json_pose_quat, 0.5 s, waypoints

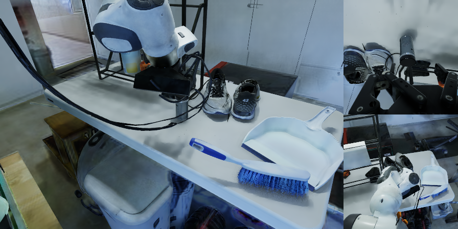R 597 -123 157, 48 28 -83, -49 87 1, 81. Camera 147 -597 476, 57 62 -54, 73 -69 -3
{"arm": {"position": [0.597, -0.123, 0.157], "rotation": [0.281, -0.239, 0.926, 0.079], "gripper": 0.081}}

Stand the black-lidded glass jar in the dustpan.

{"arm": {"position": [0.657, -0.095, 0.060], "rotation": [0.285, -0.232, 0.927, 0.073]}}
